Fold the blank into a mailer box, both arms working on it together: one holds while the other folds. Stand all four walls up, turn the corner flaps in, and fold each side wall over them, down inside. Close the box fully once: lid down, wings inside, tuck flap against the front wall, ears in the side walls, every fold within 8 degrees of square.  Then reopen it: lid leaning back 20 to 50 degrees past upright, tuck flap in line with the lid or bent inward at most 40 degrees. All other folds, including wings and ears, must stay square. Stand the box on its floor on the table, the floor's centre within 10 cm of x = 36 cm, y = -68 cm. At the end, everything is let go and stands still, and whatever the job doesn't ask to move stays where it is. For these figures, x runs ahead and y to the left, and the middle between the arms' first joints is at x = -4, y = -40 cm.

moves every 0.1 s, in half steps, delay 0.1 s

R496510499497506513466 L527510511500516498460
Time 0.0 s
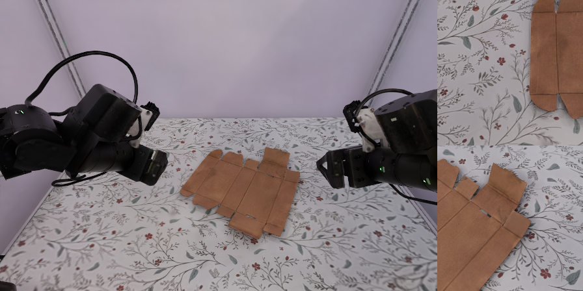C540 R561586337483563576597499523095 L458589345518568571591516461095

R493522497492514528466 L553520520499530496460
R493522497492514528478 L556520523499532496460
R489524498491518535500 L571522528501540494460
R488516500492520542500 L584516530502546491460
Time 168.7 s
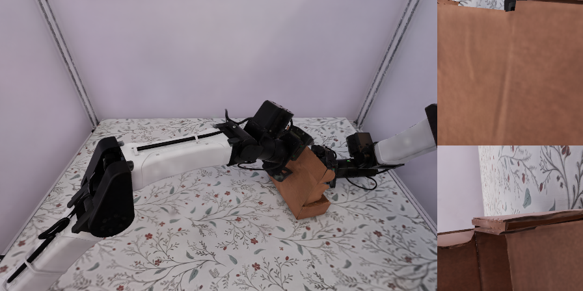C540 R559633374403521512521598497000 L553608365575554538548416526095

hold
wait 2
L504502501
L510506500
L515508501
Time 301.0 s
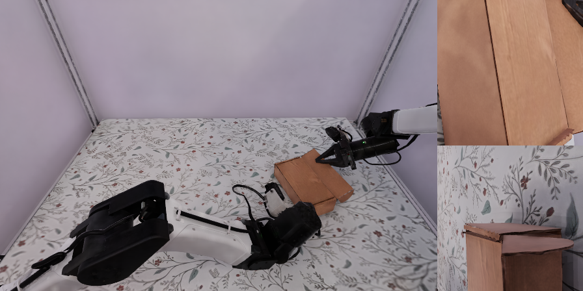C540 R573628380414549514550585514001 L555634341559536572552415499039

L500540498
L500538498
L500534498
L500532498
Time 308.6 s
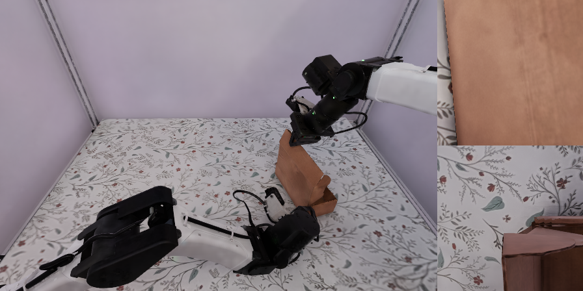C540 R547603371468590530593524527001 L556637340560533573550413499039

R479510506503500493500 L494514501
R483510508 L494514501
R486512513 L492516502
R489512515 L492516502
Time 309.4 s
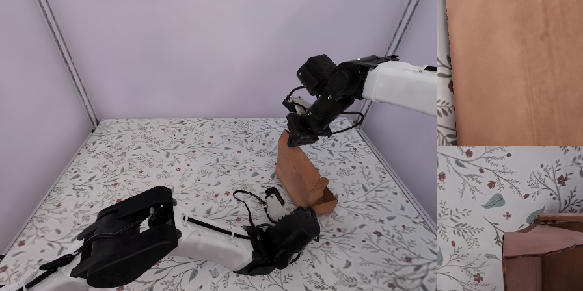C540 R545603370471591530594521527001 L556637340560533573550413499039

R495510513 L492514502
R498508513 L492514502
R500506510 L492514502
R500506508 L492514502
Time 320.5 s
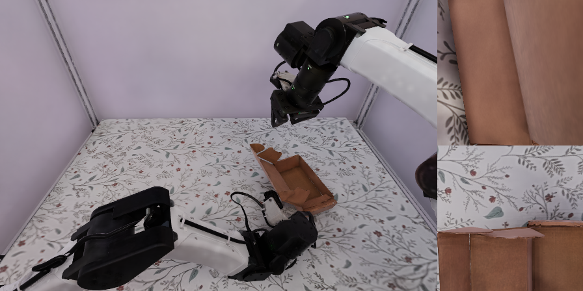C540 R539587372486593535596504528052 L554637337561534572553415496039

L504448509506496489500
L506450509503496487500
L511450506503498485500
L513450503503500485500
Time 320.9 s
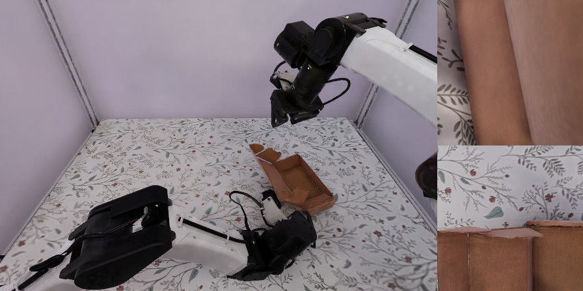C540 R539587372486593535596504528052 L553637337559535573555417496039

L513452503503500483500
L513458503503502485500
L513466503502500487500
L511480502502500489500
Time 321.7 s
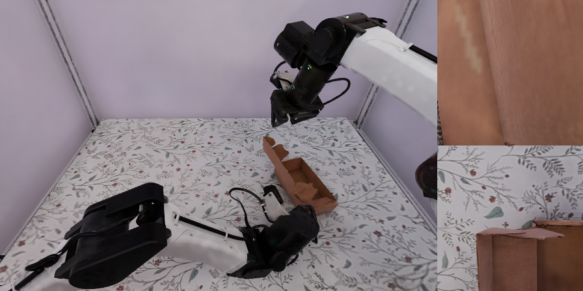C540 R539587372486593535596504528052 L554631338561530574550413494039

hold
L502504500
L500508500
L498510500
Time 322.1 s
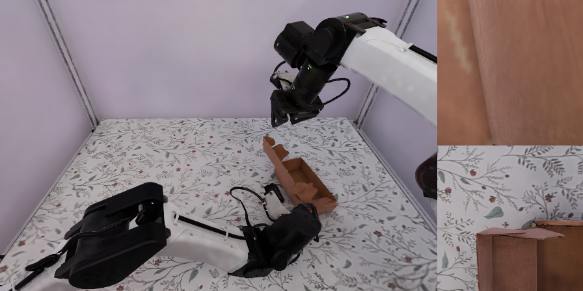C540 R539587372486593535596504528052 L555629338561529574549413494039

L498510500
L491506496
L484502491
L477496486500500498500
L470492484
L452478473
L435464462
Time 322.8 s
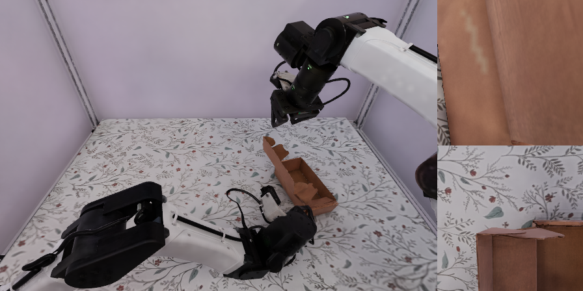C540 R539587372486593535596504528052 L552631337560530574550413495039

L441464463501500494500
L437460464501500494500
L436464458
L440482457
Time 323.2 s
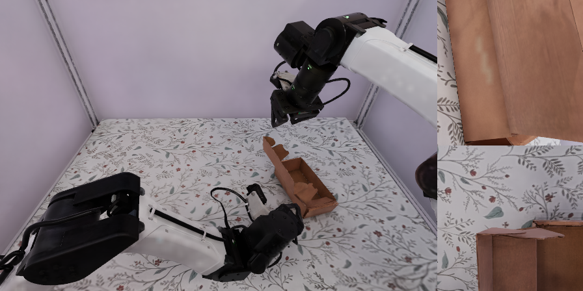C540 R539587372486593535596504528052 L541626334560529574549413495039

L436476458
L435468460500502500500
L440478465
L438472468
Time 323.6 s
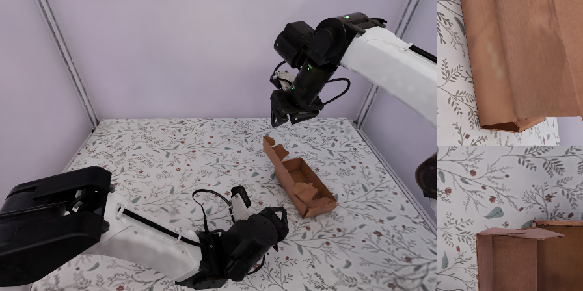C540 R539587372486593535596504528052 L531621330560529574549413495039

L443474469
L438488466499500506500
L456494472
L449486470
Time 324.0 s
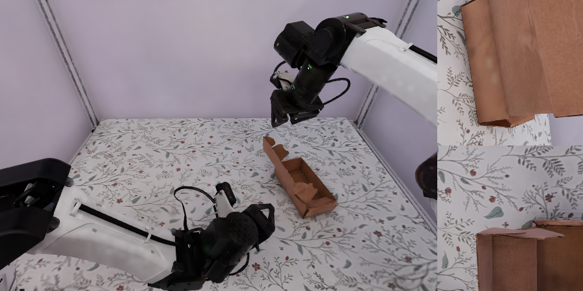C540 R539587372486593535596504528052 L525615328561528574547412494039

L430484465497502507500
L434496469498502509500
L458502476497502507500
L484518483498502509500
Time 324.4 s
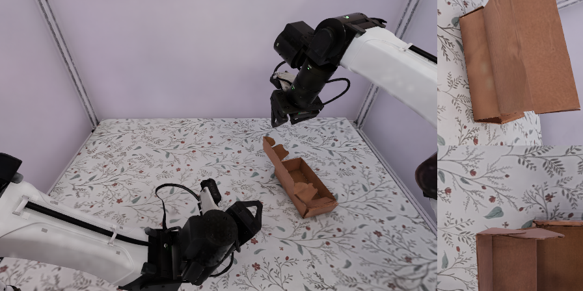C540 R539587372486593535596504528052 L517606325562525575544410494039

L489542484497502513500
L489544484497502515500
L489542484497502513500
L489540486497502513500
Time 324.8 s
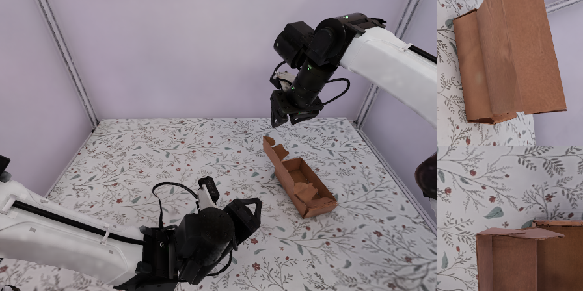C540 R539587372486593535596504528052 L516608324562526574545411494039

L490530492498500511500
L496518499
L498510500
L500506502
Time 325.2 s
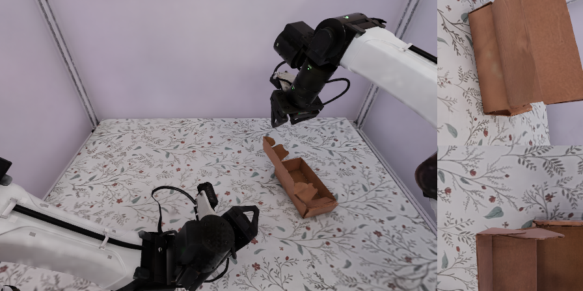C540 R539587372486593535596504528052 L515611323561529574549413495039

L500504500
L500504500
hold
hold
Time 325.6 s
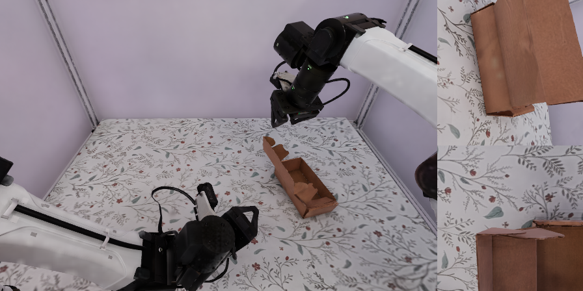C540 R539587372486593535596504528052 L515611323560530574549413495039

hold
hold
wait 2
R512502489493512504490
R522504479485526507490
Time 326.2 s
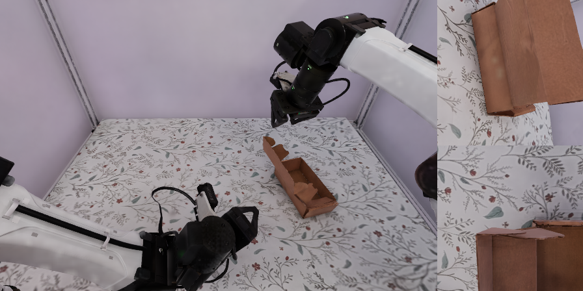C540 R539587372486593535596504528050 L515612323560530574549413495039

R534506468478538511493
R541506461472546514500
R546506454469550517500
R544502448467552519500
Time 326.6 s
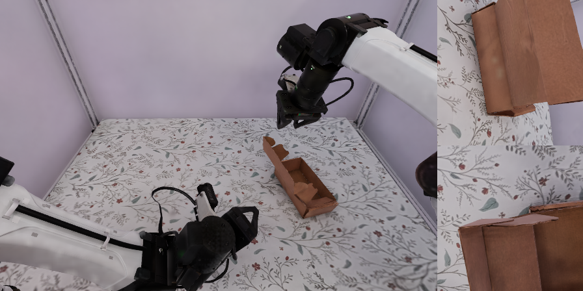C540 R542589371488595530599509512043 L515612323560530574549413495039

R542496444468552521500
R541484443472552522500
R539478441474552522500
R539478441474550522500
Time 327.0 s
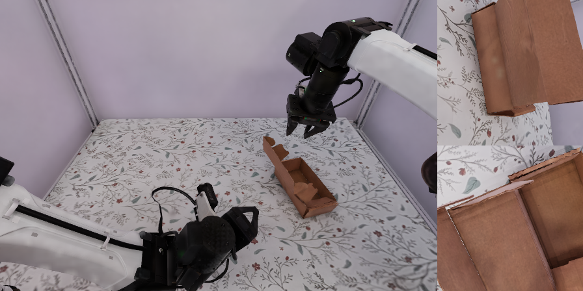C540 R549592366488598518597515483043 L515612323560530574549413495039

R537482443474550522500
R536488446473548520500
R534494446473548520500
R532496446473548520500
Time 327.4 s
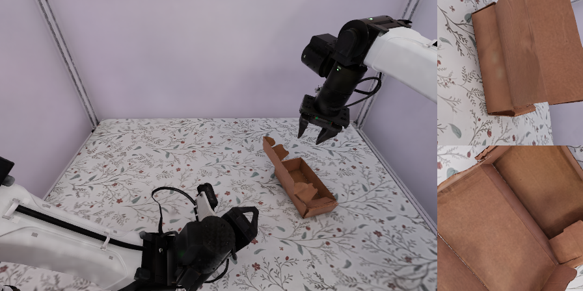C540 R554593361485598510589518459043 L515612323560530574549413495039

R528500447474548522500
R525500454476548521500
R520504459478548523500
R515508462478548523500
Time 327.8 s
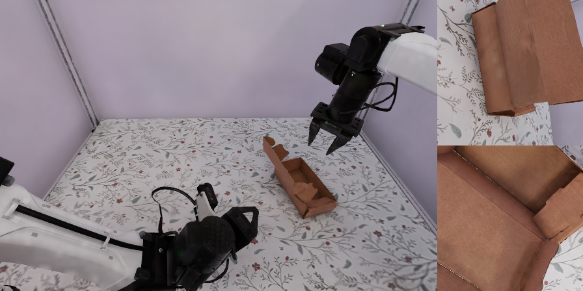C540 R559596356481598502578516440043 L515612323560530574549413495039

R511514465478548523500
R510514467478548523500
R506516470480548522500
R506518470478548523500
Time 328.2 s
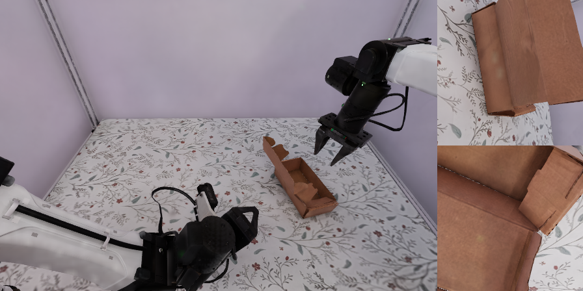C540 R562601353475597495562512422043 L515612323560530574549413495039

R502516471480548522500
R501514473482544522500
R498506478486536519500
R498500480489528517500
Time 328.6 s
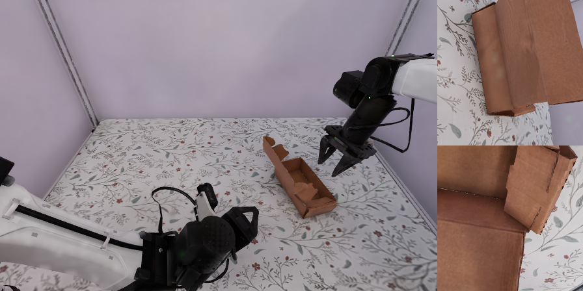C540 R565607350467594491541506409043 L515612323560530574549413495039

R498496480491522514500
R499496476490518512500
R503496473490516510500
R503496473492514510500
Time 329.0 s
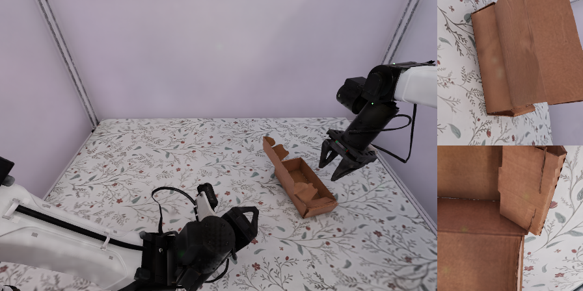C540 R565609349464593490533503406043 L515612323560530574549413495039

R503496473492514510500
R501492477494510509500
R498486480496508509500
R496484482498506509500
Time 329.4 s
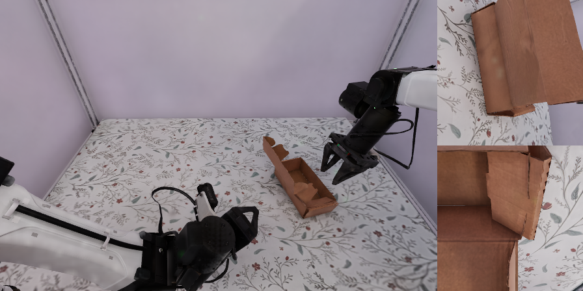C540 R566611348463592490529501404043 L515612323560530574549413495039

R496484480498504509500
R496484480498504509500
R498484478497504507500
R498486482497502507500
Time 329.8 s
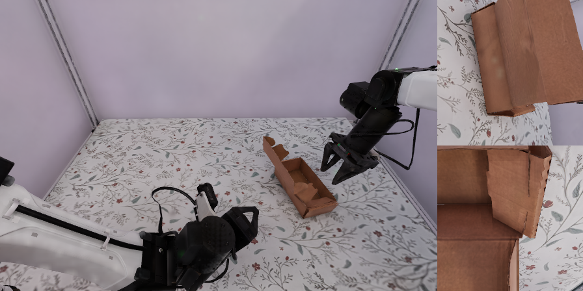C540 R566610348461592490528501404043 L515612323560530574549413495039

R498490488
R498498490
R500504492
R501506494
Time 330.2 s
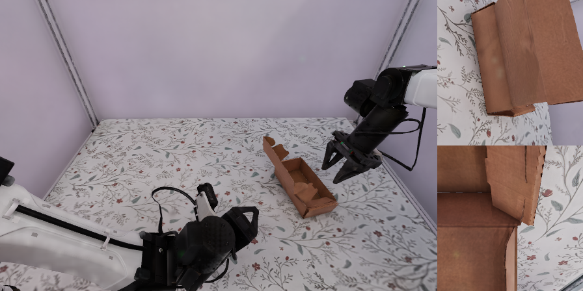C540 R565608347459591491527503404043 L515612323560530574549413495039

R501504496
hold
hold
hold
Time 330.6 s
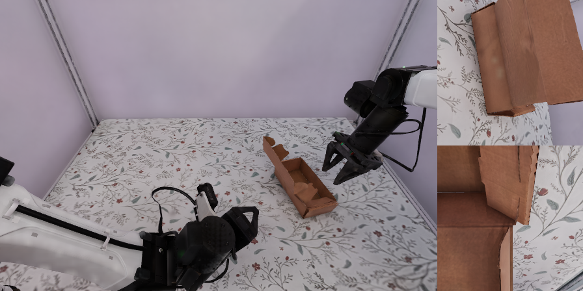C540 R565608346459591490527502404043 L515612323560530574549413495039

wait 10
R502528510504502491500
R502554520511504483500
R502576518512504477500
R500580520515504474500
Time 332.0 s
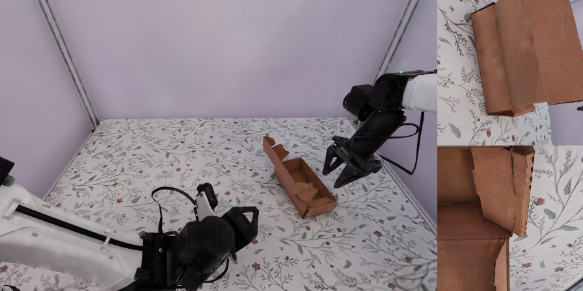C540 R567614345463592490526500403043 L515612323560530574549413495039

R494576522516502476500
R494576520516502478500
R496566519513502485500
R495558517508502490500
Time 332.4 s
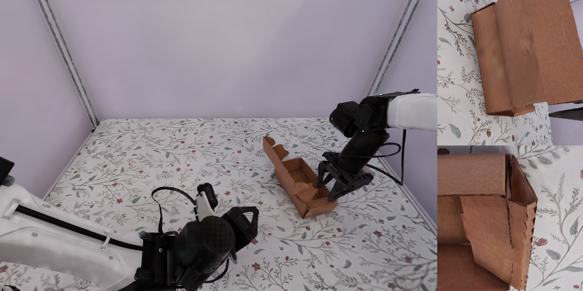C540 R566624344471595492527500404043 L515612323560530574549413495039

R496550521507502494500
R496546519507502496500
R497544515505502497500
R496538511505500497500
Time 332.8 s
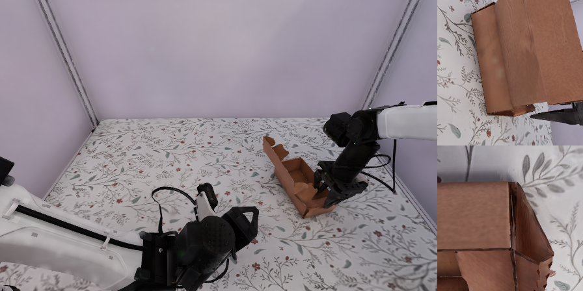C540 R566632345473596492527500404043 L515612323560530574549413495039

R497534513505500497500
R496534511
R497526507
R497516505
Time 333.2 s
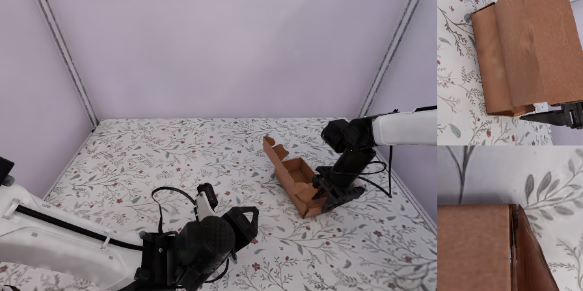C540 R566637345473596492526500404043 L515612323560530574549413495039

R497508507
R498504509
R496506511
R495508513
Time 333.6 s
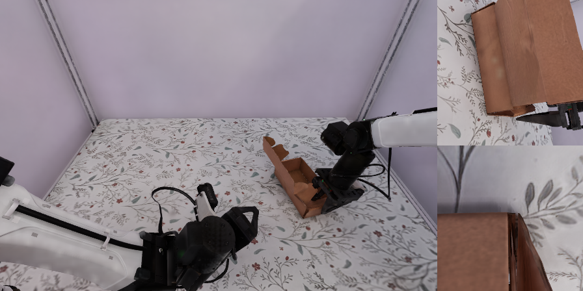C540 R566638345473596493526500404043 L515612323560530574549413495039

R495510515504500497492
R495510515504500497492
R495508517504500497489
R493506518505500497493
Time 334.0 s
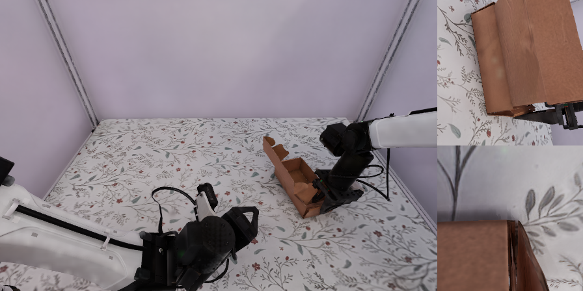C540 R566639345473596491526499404033 L515612323560530574549413495039

R495506517506500499491
R495506515508500498495
R497506513508500498492
R497508507505500497495
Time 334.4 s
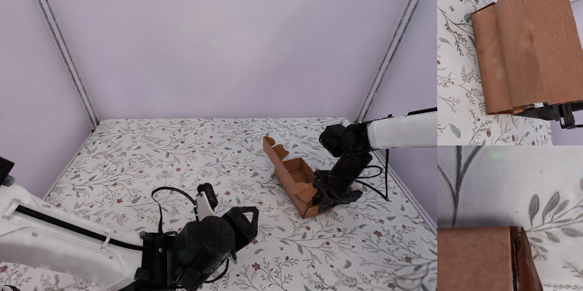C540 R566640346473596492526500404023 L515612323560530574549413495039

R498508502504500497492
R500506500504500497495
R498504500504500497494
R498502502
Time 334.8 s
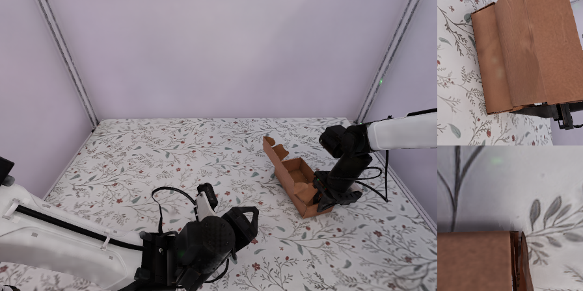C540 R566641345473596492526499404015 L515612323560530574549413495039

R497500505505500497492
R497500507505500497494
R497500507
R497500507
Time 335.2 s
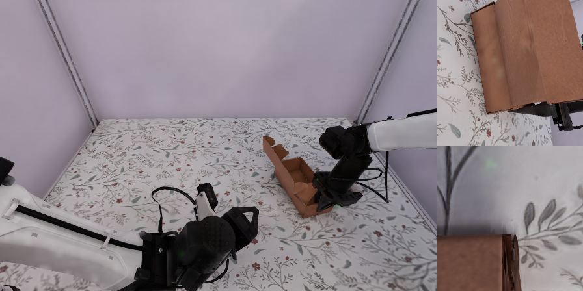C540 R566641345473596491526499404008 L515612323560530574549413495039

R497500507
R497500507
R497500507
R497500507
R497500507
R497500507
R497500507
R497500507
R497500507
R497500507
R497500507
R497500507
R498496502504500499513
R500494500504500497513
R500486498504500497524
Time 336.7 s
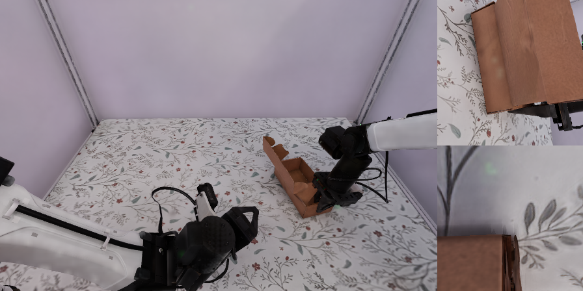C540 R566641344474596492526499404020 L515612323560530574549413495039

R500478500502500500515
R498470500502502500509
R495464503504502501500
R487464505505500505500
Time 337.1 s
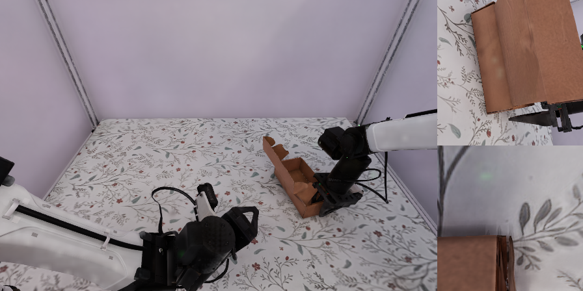C540 R566641344475596491526498404034 L515612323560530574549413495039

R481464508506500511500
R477468509505500513500
R477472507503500516500
R475472507503500516500
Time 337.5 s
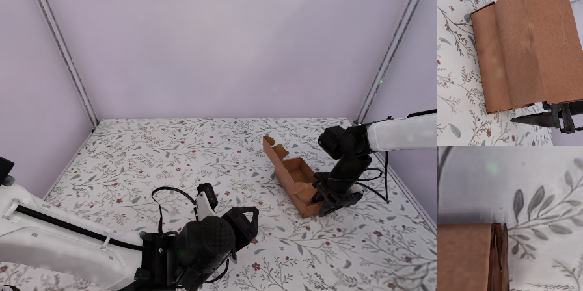C540 R565640343473596491527498404034 L515612323560530574549413495039

R476474505503500516500
R481474506502500512500
R483476506502500510500
R485476507504500509500
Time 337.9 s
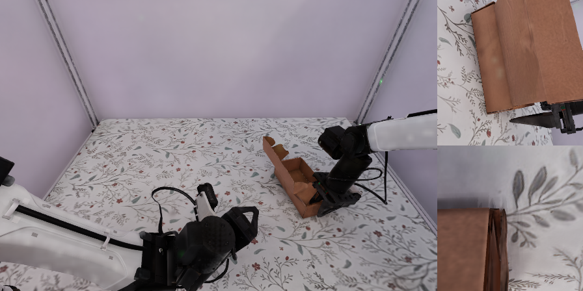C540 R564640343470595490527498404034 L515612323560530574549413495039

R487476507504500507500
R487478509504500507500
R487478509504500507500
R489478508504500507500
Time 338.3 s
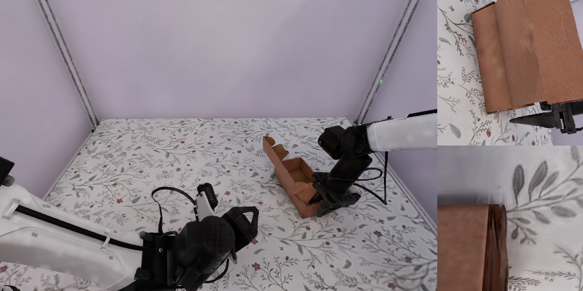C540 R563639343469595490527499404034 L515612323560530574549413495039

R491480508505500505500
R495486505
R498494500
hold
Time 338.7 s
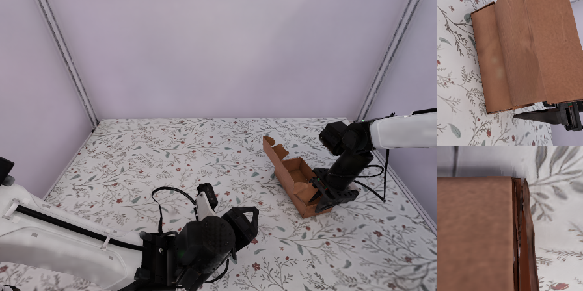C540 R562636345467594493527502404034 L515612323560530574549413495039

R502504498
R502504498
R502504498
R502504498
R502504498
R502504498
R502504498
R502504498
R502504498
R502504498
R502504498
R502504498
R502504498
R502504498
R501504496
R498504492
R499504494498502498491
R499502496500500500491
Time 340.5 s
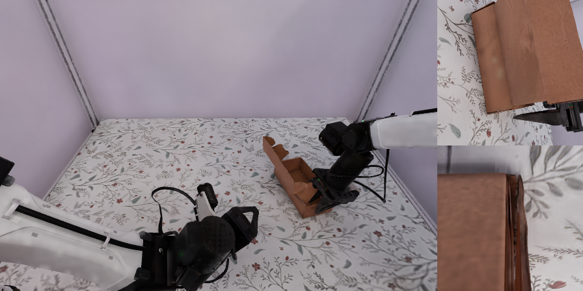C540 R561637343467594491527501404031 L515612323560530574549413495039

R500498500500500500481
R502498502500500500487
R502498502502500500492
hold
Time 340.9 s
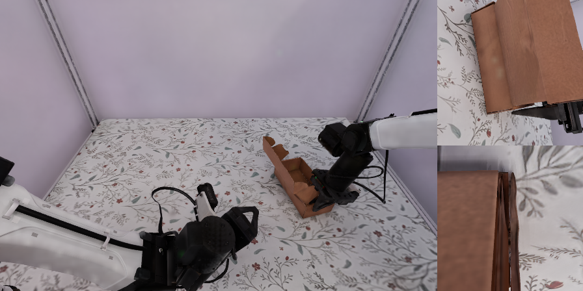C540 R561637343467594491526500404013 L515612323560530574549413495039

hold
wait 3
R500498502502500500494
R500498502502500500494
hold
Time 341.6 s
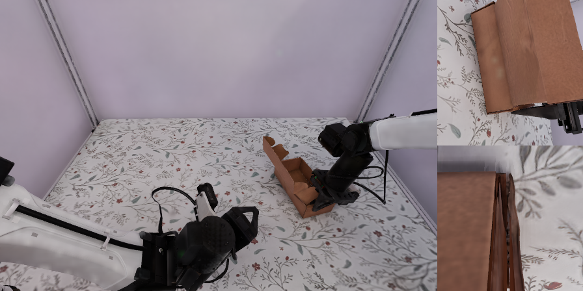C540 R561637343467594491526500404009 L515612323560530574549413495039

hold
hold
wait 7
R500500502500500500527
R500500502500500500527
